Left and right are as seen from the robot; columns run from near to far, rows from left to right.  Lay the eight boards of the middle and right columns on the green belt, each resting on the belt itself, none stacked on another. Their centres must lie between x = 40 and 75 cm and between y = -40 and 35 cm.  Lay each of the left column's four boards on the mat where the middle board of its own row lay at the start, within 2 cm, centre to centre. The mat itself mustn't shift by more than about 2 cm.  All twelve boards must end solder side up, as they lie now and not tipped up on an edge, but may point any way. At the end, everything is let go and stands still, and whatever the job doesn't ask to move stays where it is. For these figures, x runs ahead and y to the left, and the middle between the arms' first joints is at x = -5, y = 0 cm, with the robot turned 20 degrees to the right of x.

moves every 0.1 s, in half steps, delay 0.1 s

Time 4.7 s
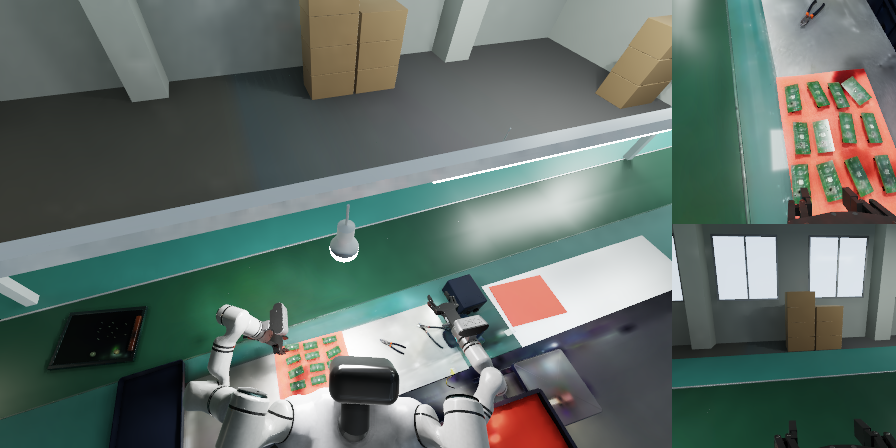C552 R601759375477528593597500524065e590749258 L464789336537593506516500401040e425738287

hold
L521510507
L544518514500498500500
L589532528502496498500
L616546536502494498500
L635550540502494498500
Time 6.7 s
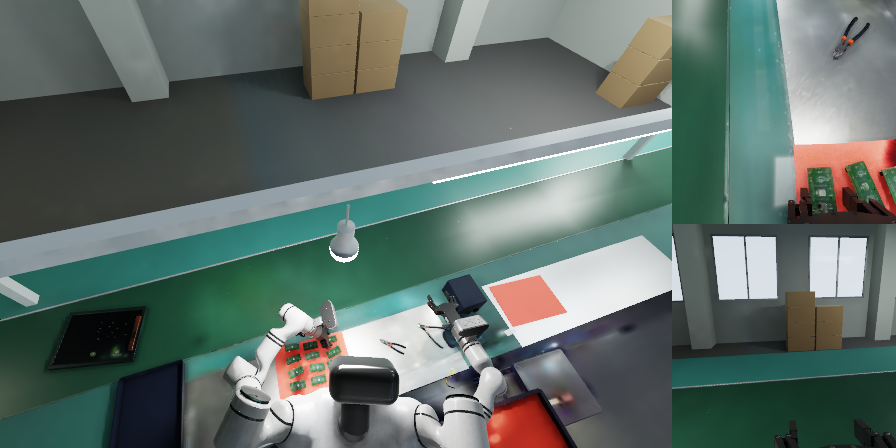C552 R601759375477528593597500524065e590749258 L503810348536593509524500403040e445743298

L505516505
L506516501
L506508501502500500460e492496503
L504502499500500500460e489494506
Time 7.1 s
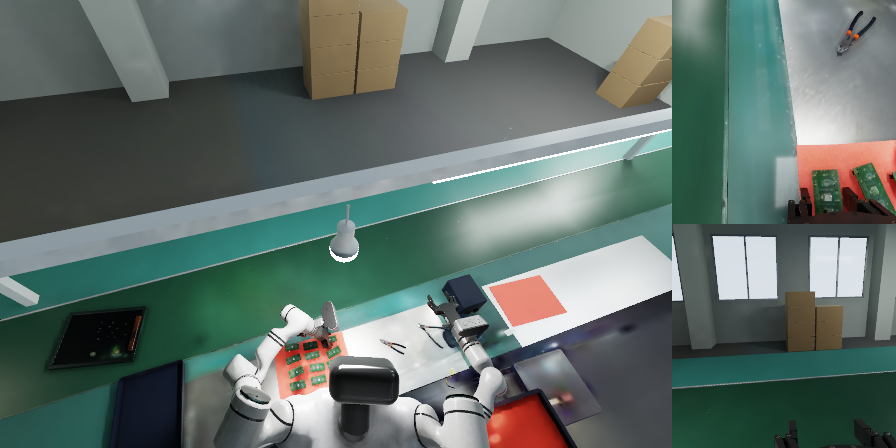C552 R601759375477528593597500524065e590749258 L504813348536593509524500403027e444742299

L500498502500500500473
L500500502500500500474
L500500500500500500474
L500488500
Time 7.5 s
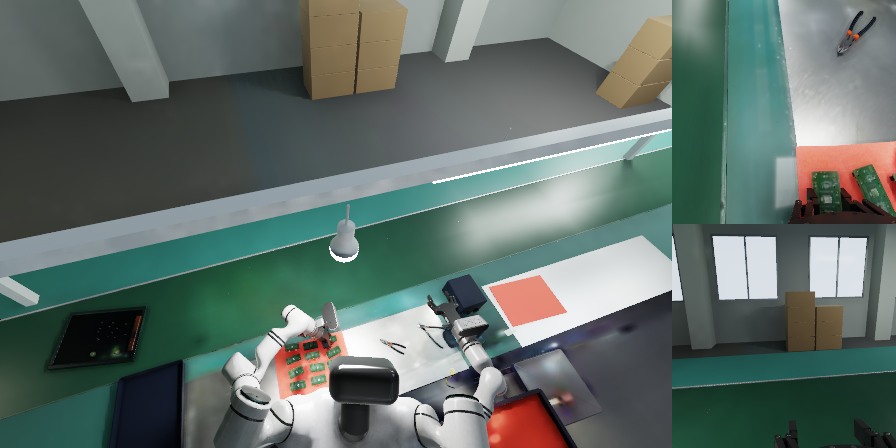C552 R601759375477528593597500524065e590749258 L504812348536593509524500403027e443741299

L500476500
L500462502
L500454502
L500470502e484486514
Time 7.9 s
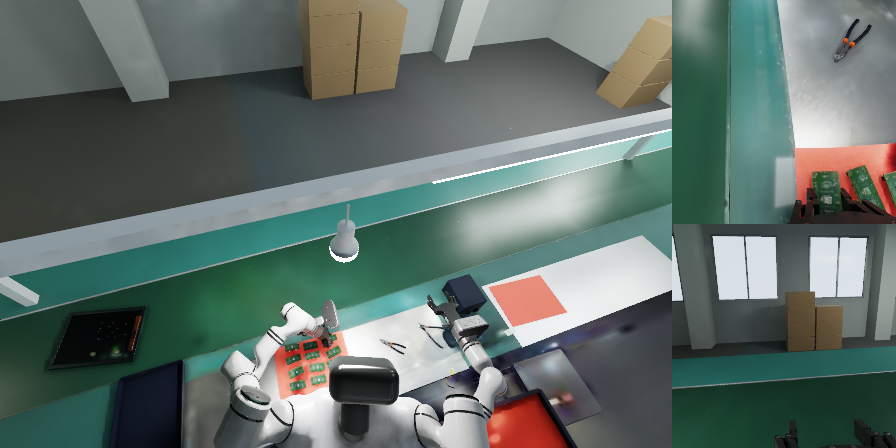C552 R601759375477528593597500524065e590749258 L504805348536593509525500403027e442740301

L500490502e487490508
hold
hold
hold
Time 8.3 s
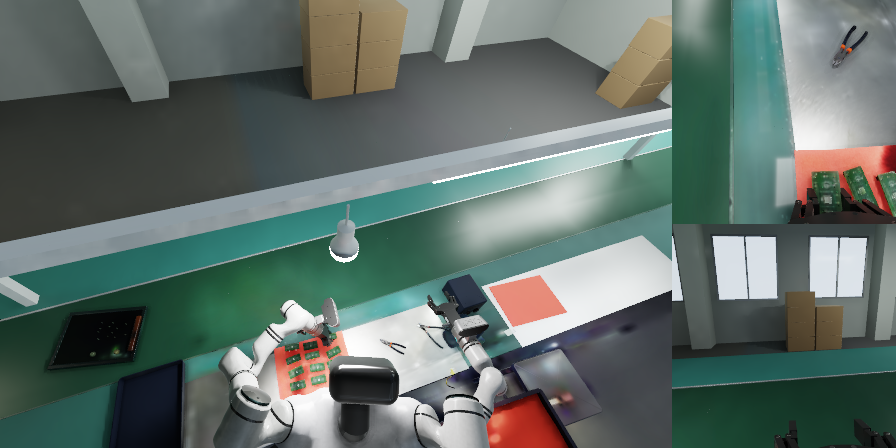C552 R601759375477528593597500524065e590749258 L504805349536593509526500404027e442739303

hold
L498498527500484500490
L495498551500466500490
L494494588502446500490
L493492608502434500490
L493492622502428500490
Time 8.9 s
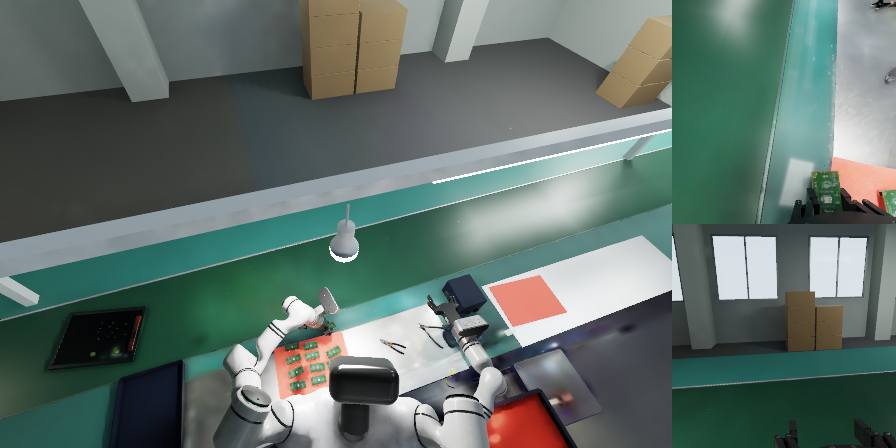C552 R601759375477528593597500524065e590749258 L501804368529593523564499423027e448737308

L496492620502428500490e550468554
L497512611502430500490e557464551
L496532605504434501490
L500546559502462502490
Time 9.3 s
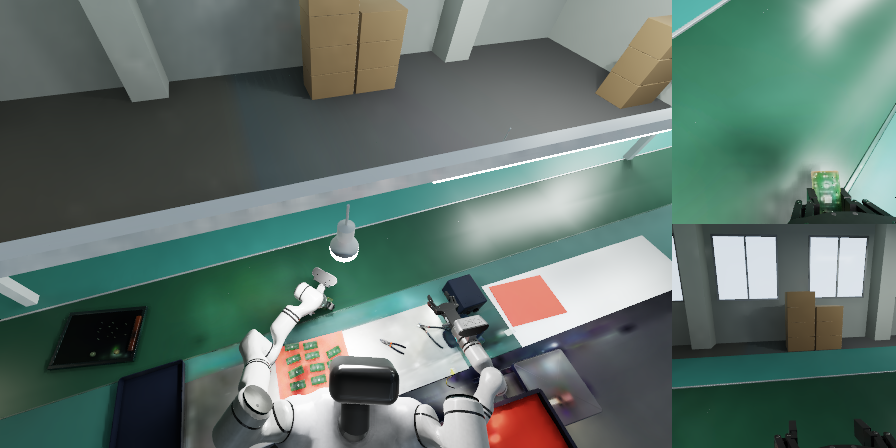C552 R601759375477528593597500524065e590749258 L498808388515593534592499462027e456733314

L513542518502494502490
L504534499
L502520500
L504508499500500500515e495492507
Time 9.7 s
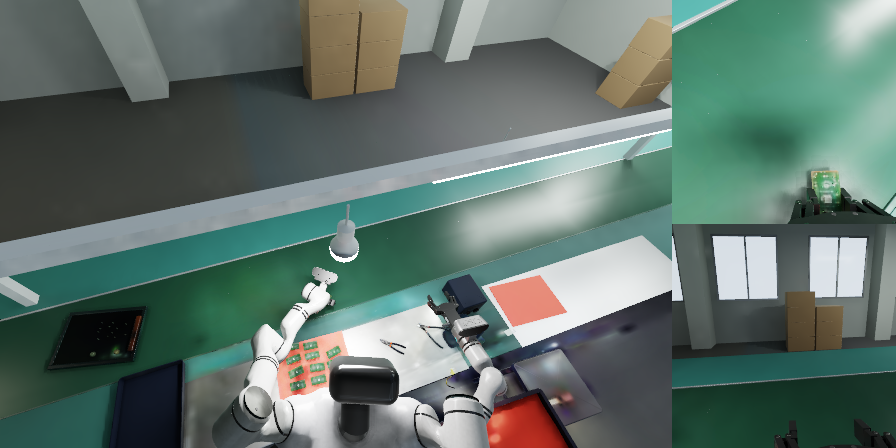C552 R601759375477528593597500524065e590749258 L500814391513593535594500465027e462731316

L502502498500500500515e493494507
L498498502500500500513
hold
hold
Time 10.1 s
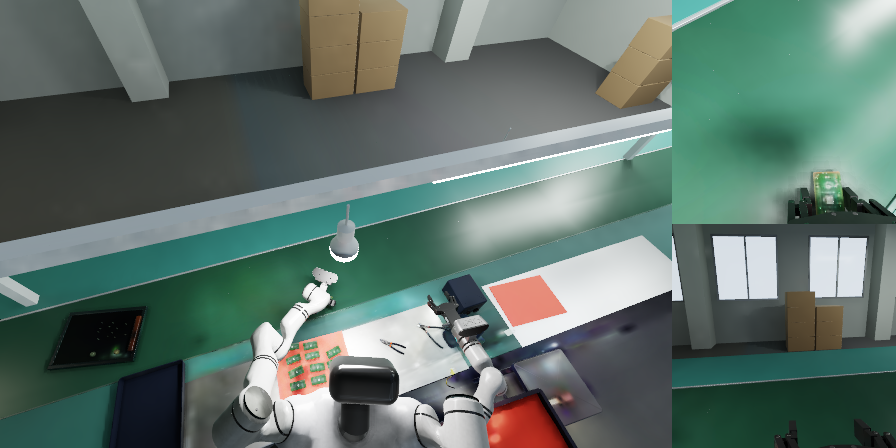C552 R601759375477528593597500524065e590749258 L500814390513593535594500465040e462730317

hold
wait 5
L498480500
L498458500
L493448477502512500500
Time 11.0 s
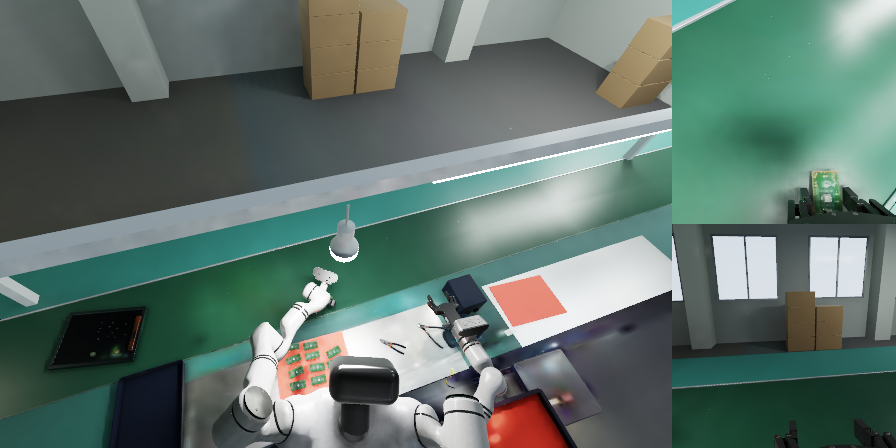C552 R601759375477528593597500524065e590749258 L501808390514592535593500462040e457731315

L487452447500524500500
L474478403498538500500
L471494375498550500500e399530439
L466510357496554501495e398524431
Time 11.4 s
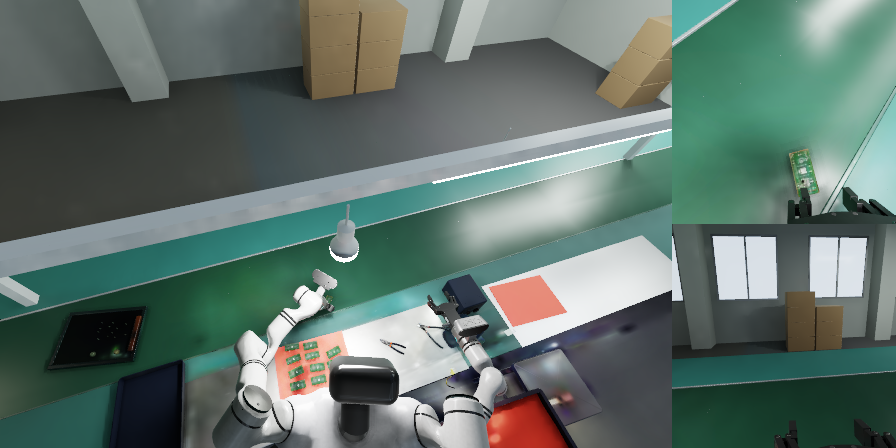C552 R601759375477528593597500524065e590749258 L499803373524592531579500439040e446735309

L463508362498554502495
L467506361498552502500
L471506361496554501500
L469506363498554500500
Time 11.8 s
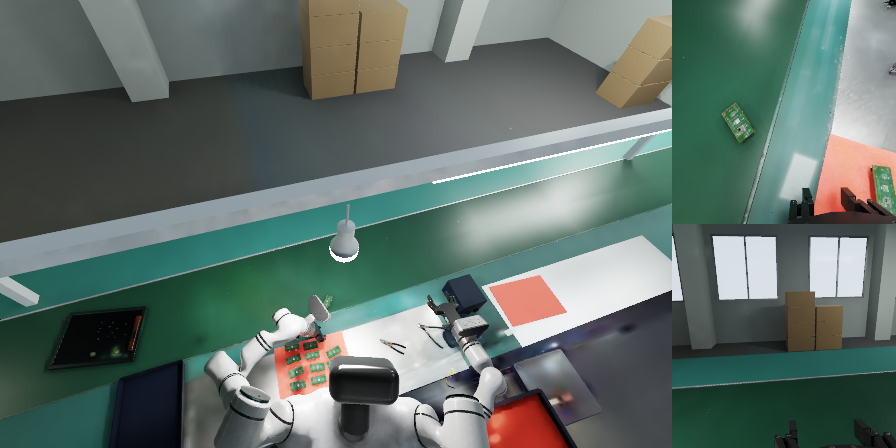C552 R601759375477528593597500524065e590749258 L494803345534592518547500412036e429736295

L470504367498552502500
L477504394498538502500
L482502426498528500500e474494459
L491502463500514500500
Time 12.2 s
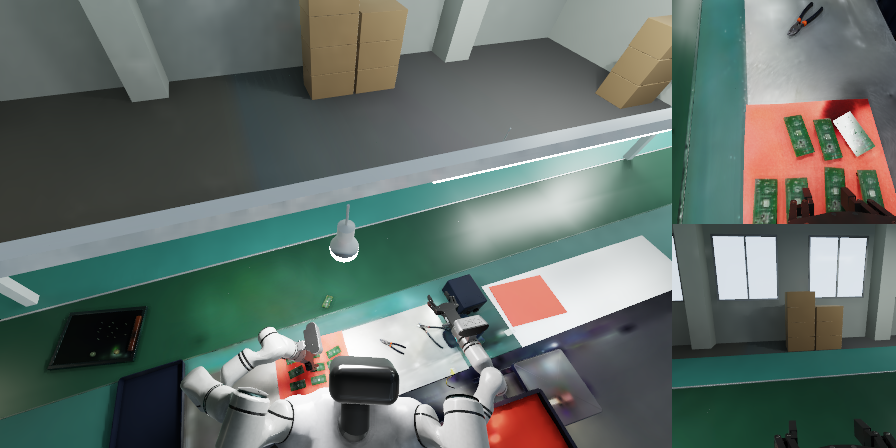C552 R601759375477528593597500524065e590749258 L490804324537593507518501402036e420734286

L496502486
hold
hold
hold
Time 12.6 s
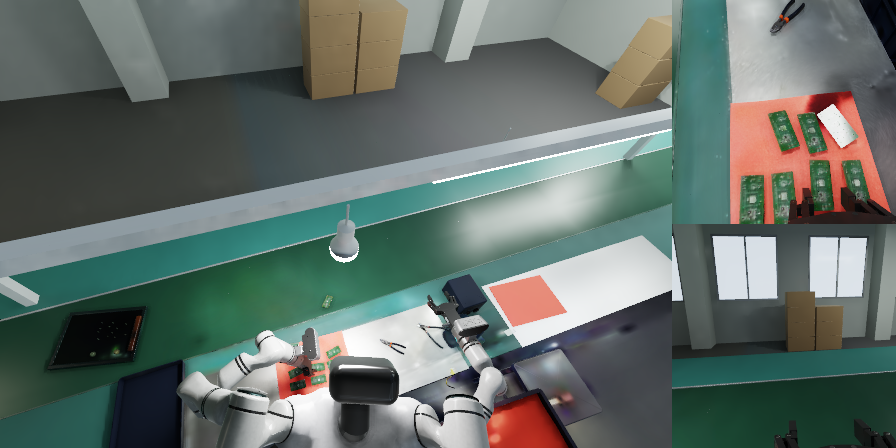C552 R601759375477528593597500524065e590749258 L489804322537593507517500401036e419735283

L508510499
L516520500
L514524500
L510522501
L508520501
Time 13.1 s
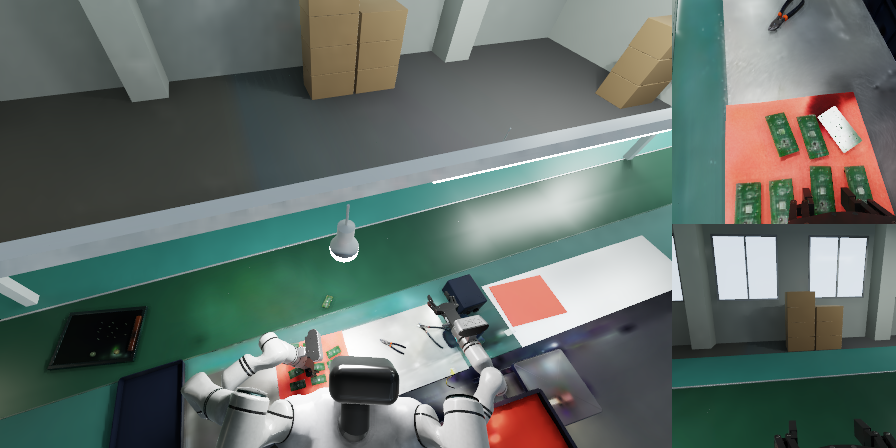C552 R601759375477528593597500524065e590749258 L492808322537593507517500401036e421737283

L508520501
L506518501
L506518501
L504510501498502500464
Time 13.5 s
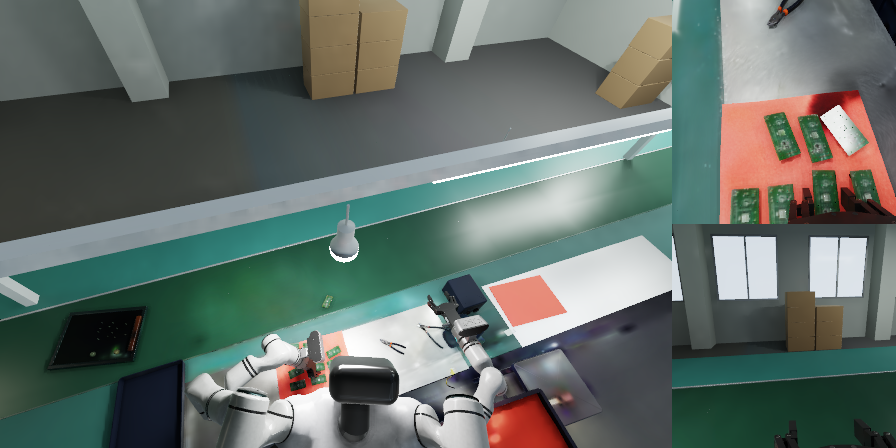C552 R601759375477528593597500524065e590749258 L494812322537593506517500401032e423738283

L502504500498502500464
L500500502500500500474
L498500500500500500474
L498500500500500500474
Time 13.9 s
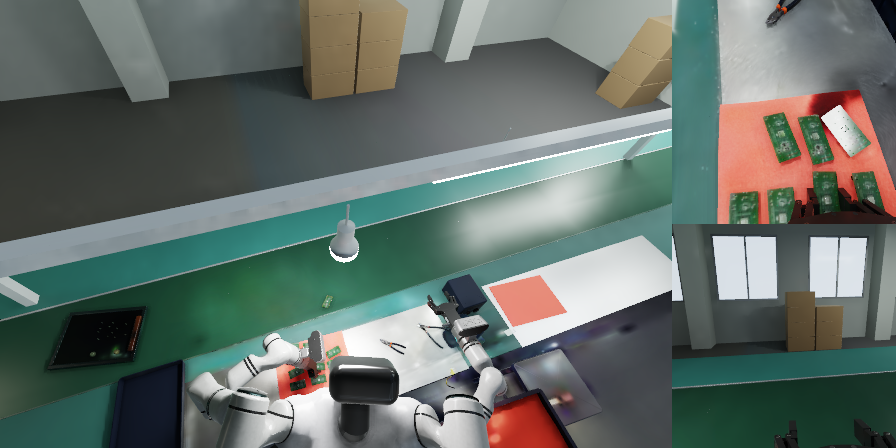C552 R601759375477528593597500524065e590749258 L494812322537593506516500401027e423738284

L500488500
L500476500
L500462500
L498456500
L498472502
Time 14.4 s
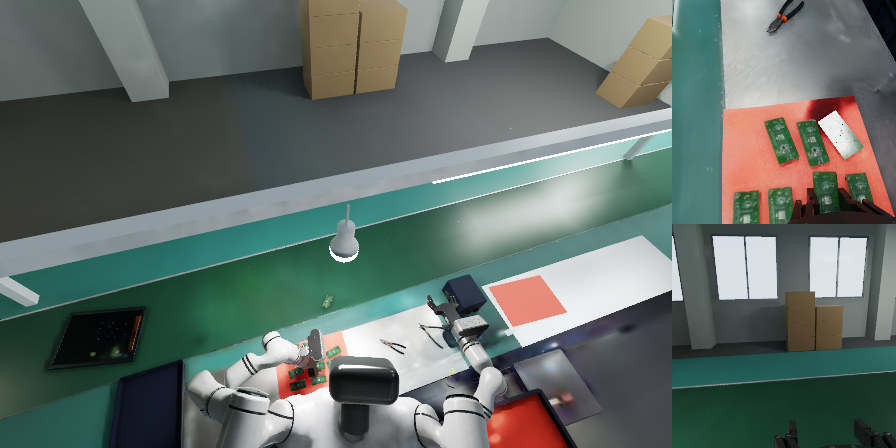C552 R601759375477528593597500524065e590749258 L494806322537593506517500401027e422737285

L498492500
hold
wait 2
L495500525500488500490
L493498549500476500490
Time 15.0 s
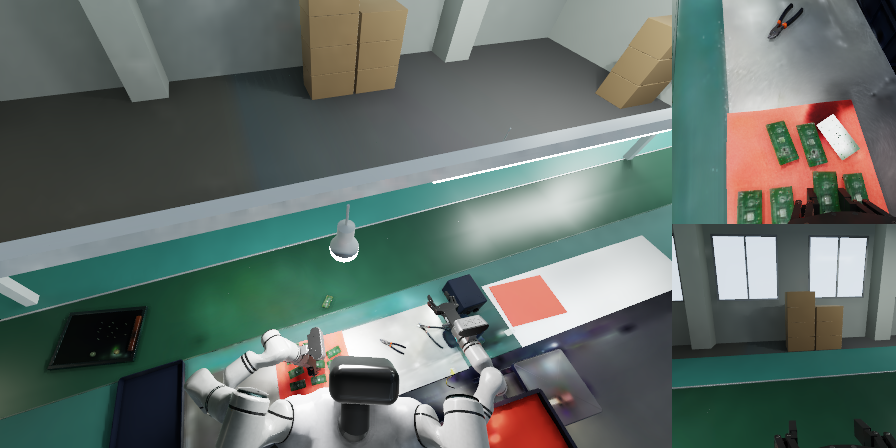C552 R601759375477528593597500524065e590749258 L493805326537593508522500403027e423737288

L489496596500458500490
L487494625500444500490
L483492644502438500490
L485492641502438500490
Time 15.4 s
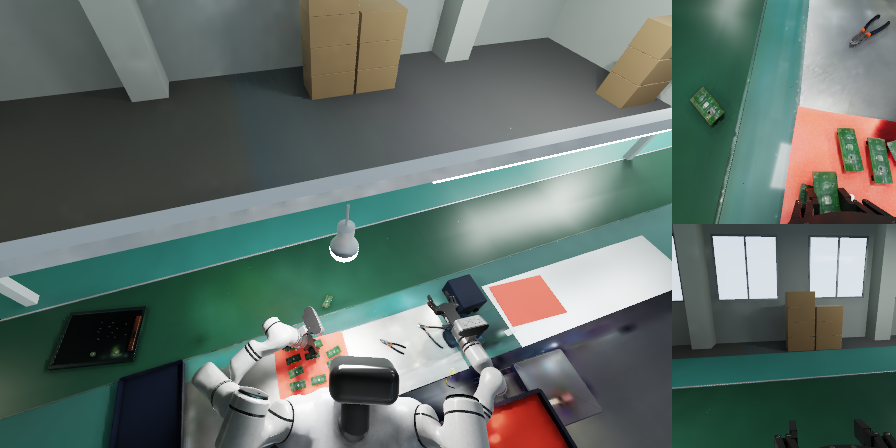C552 R601759375477528593597500524065e590749258 L489804347532593520555499417027e429737294

L485492643502436500490
L489492643502436500490e574494567
L492514632502440500490e579492562
L496536618502444500490
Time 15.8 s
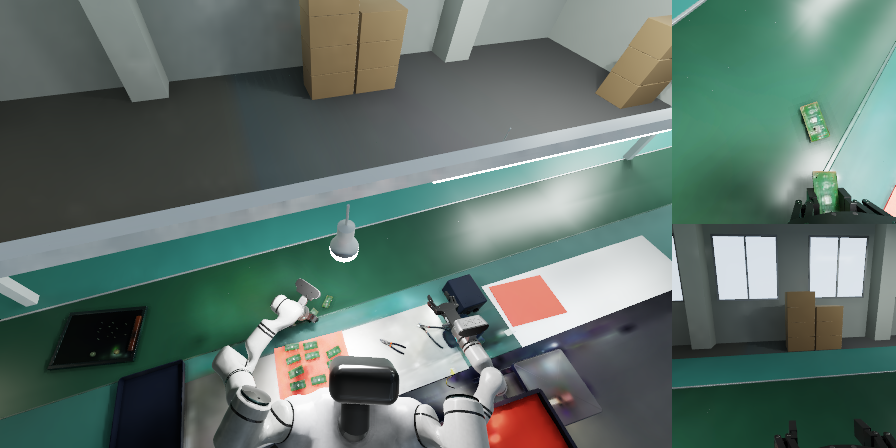C552 R601759375477528593597500524065e590749258 L484806379517593533590499457027e441736305

L501546566500468500490
L509544525502492500490
L506534501
L502522500
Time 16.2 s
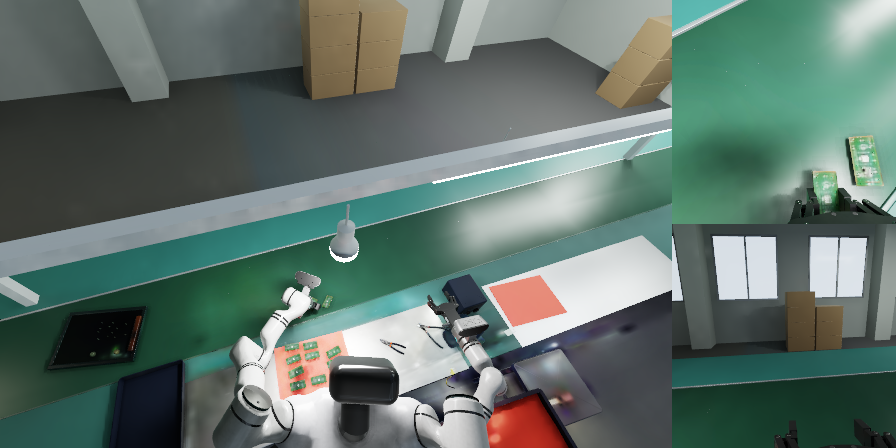C552 R601759375477528593597500524065e590749258 L485813385514593535594500465027e448736310

L502510502500502500514e495494507
L500504500500502502514e495494507
L498498502500500500513
hold
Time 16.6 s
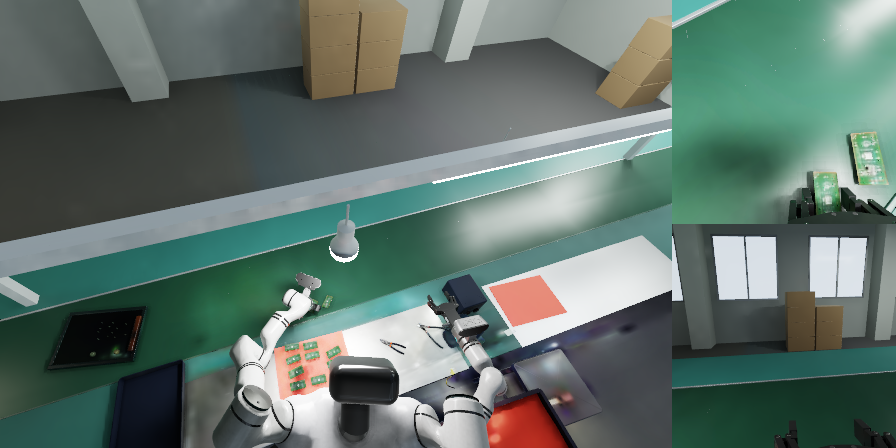C552 R601759375477528593597500524065e590749258 L485814385514593535593500464040e448735310

hold
hold
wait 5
L498478500
L498458502
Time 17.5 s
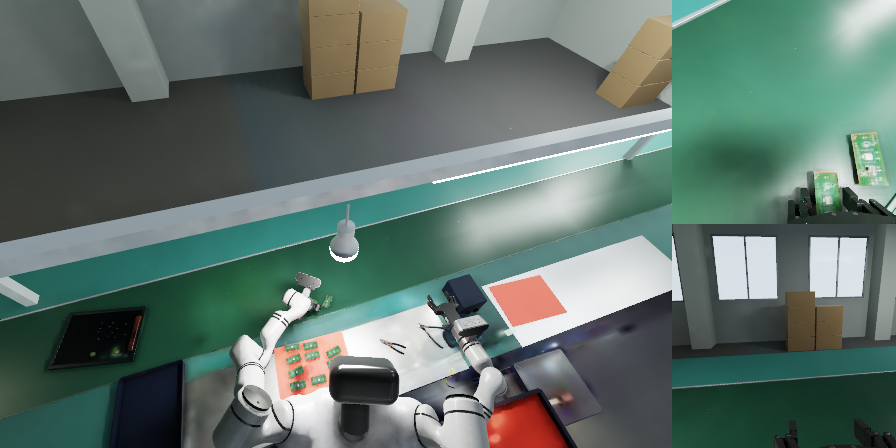C552 R601759375477528593597500524065e590749258 L484812384514593534594499465040e448735310

L510448483500492502505
L518450457496482503505
L535472418490472503513
L544490393488462504511
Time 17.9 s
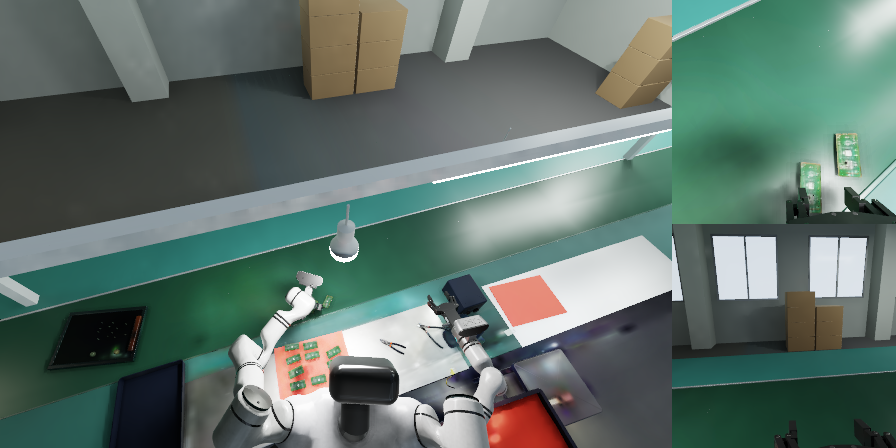C552 R601759375477528593597500524065e590749258 L487804377507594534598500479048e449736309

L555502375486462502516e539524478
L556502377488460500511e540518482
L552500380488460500506
L556500379488460500500
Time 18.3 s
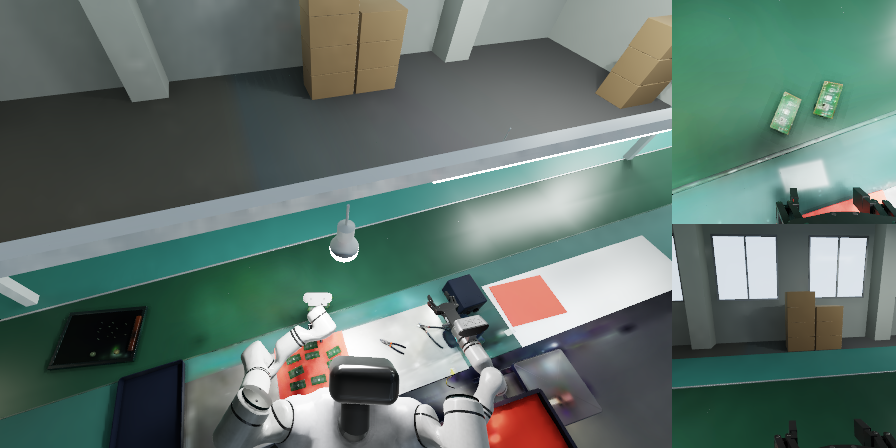C552 R601759375477528593597500524065e590749258 L497804352497597526599500510063e457740305

L556502381486462498500
L557500383487464496500
L541498414492474497500
L530498439494484499500
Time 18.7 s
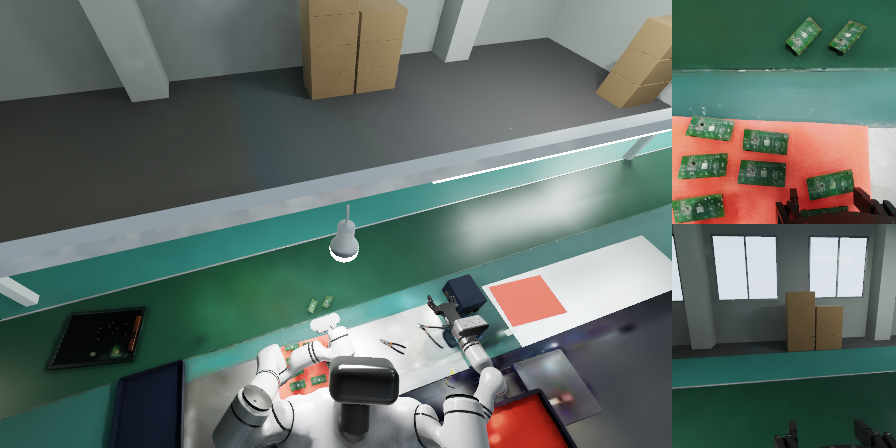C552 R601759375477528593597500524065e590749258 L507804329494599515593500537063e465741304

L514498472498492498500
L505498491
hold
hold
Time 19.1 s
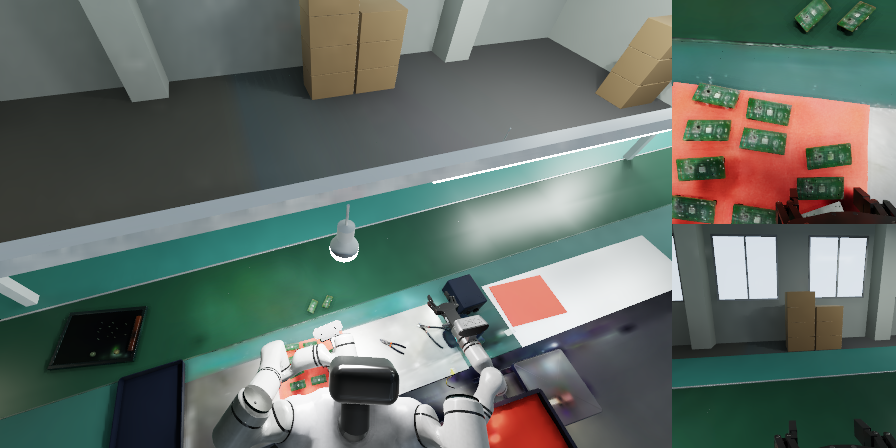C552 R601759375477528593597500524065e590749258 L509804326494599514592500540063e466740306

hold
L501512504
L497524508
L495526507
L497524505e483484523
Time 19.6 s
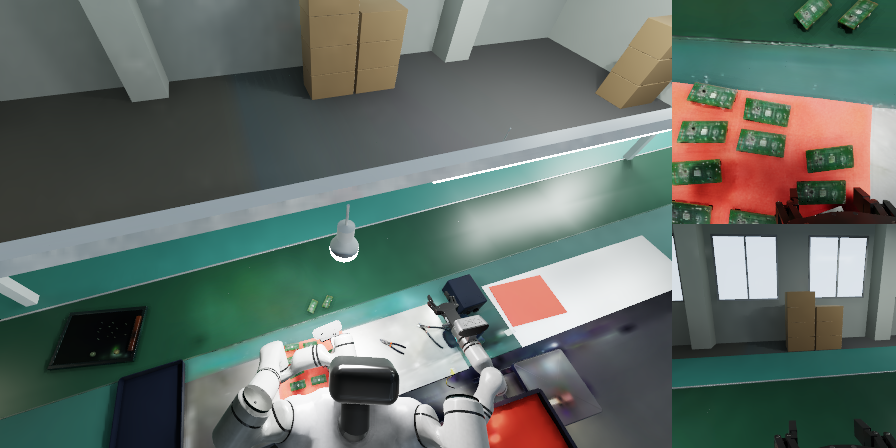C552 R601759375477528593597500524065e590749258 L508807327494599514592500540063e464739306

L499522504e484478530
L497518508
L499516506
L500518502
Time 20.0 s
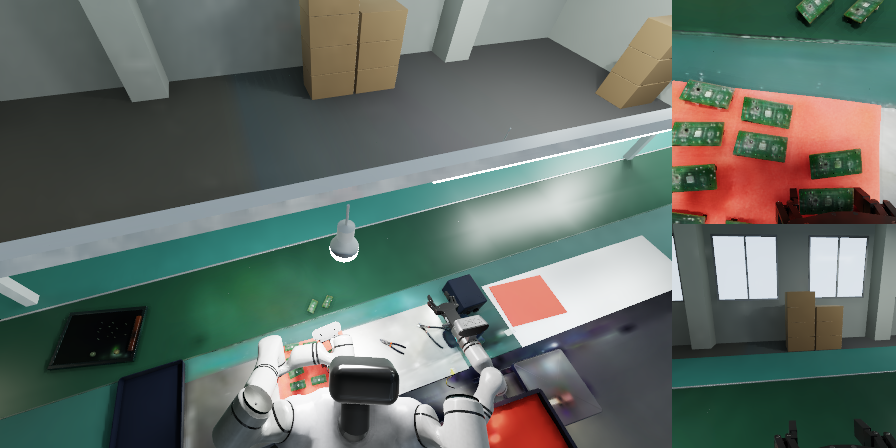C552 R601759375477528593597500524065e590749258 L508812327494599514592500540063e462737310

L498512502500500500460e494486517
L500504500500500500460e495484519
L499498504500502500460
L500500502500502500460
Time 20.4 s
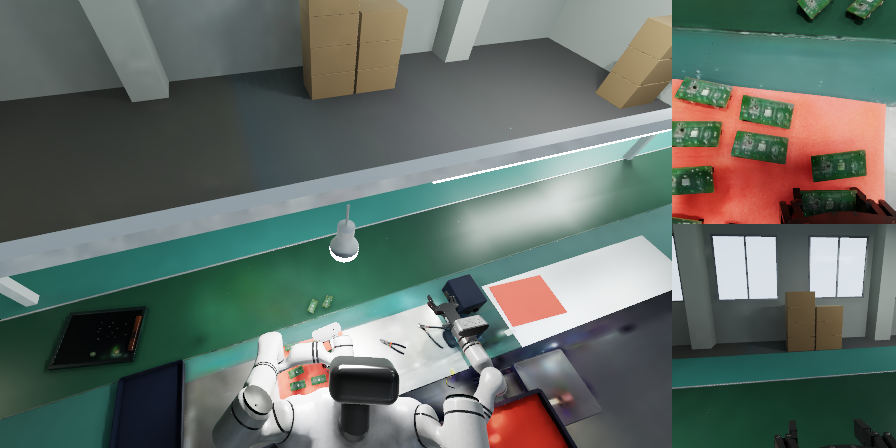C552 R601759375477528593597500524065e590749258 L508813328494599514592500540056e462736311

L502500502500500500460
L502488500
L502476500
L500462500
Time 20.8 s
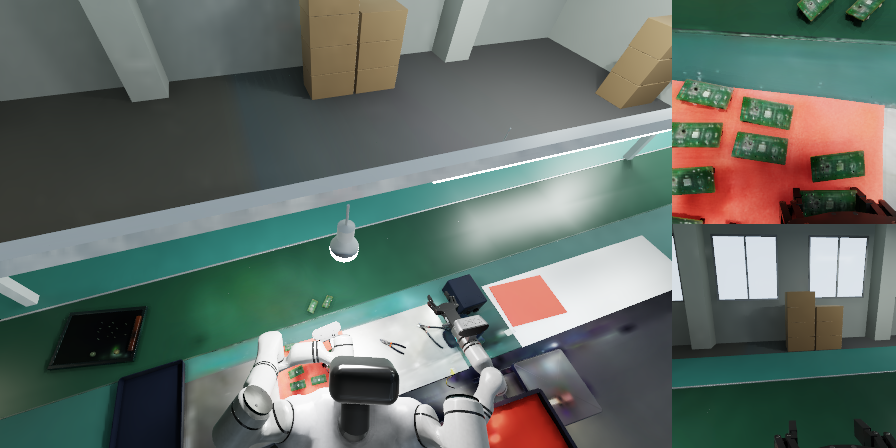C552 R601759375477528593597500524065e590749258 L508810327494599514592500540056e462734313

L500456502e500470532
L500472502e500474526
L499490504
hold
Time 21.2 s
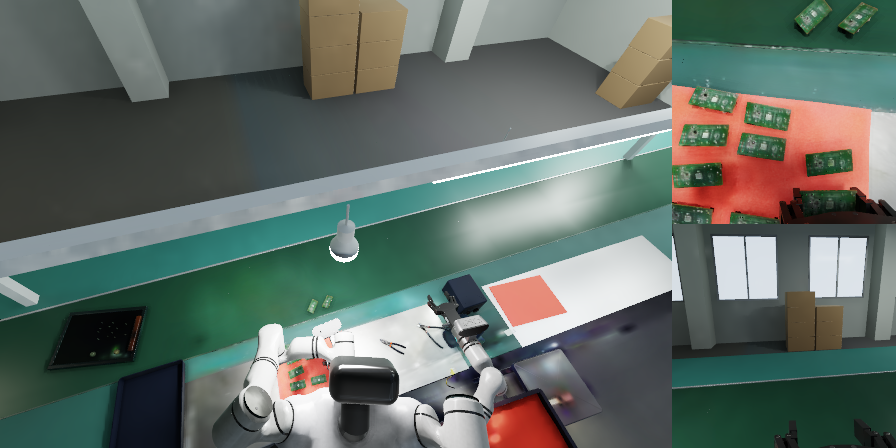C552 R601759375477528593597500524065e590749258 L508805328494599514592500540056e461731316

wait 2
L481498521500510500490
L463498541500518500490
L432496580502528500490
L415494603502540500490
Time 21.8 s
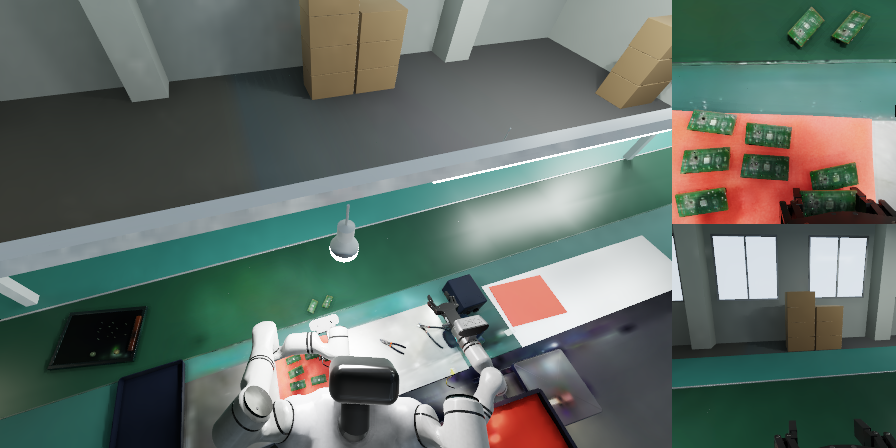C552 R601759375477528593597500524065e590749258 L502805335497599514597500525056e453728318

L397494619502540502490
L395494619500540500490
L395492619502540500490
L397492619502540500490
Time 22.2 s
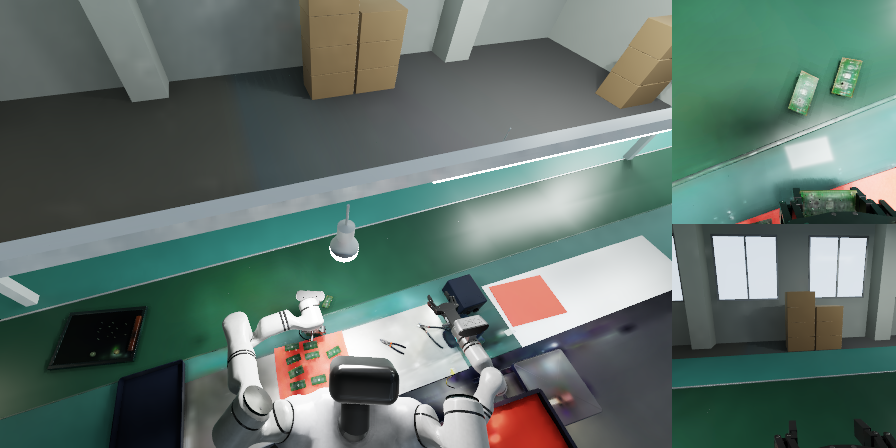C552 R601759375477528593597500524065e590749258 L480804362502599515599500486056e438718320

L406514610500540500490
L415532605502538498490e511496507
L454546559502520498490e525518503
L490552516
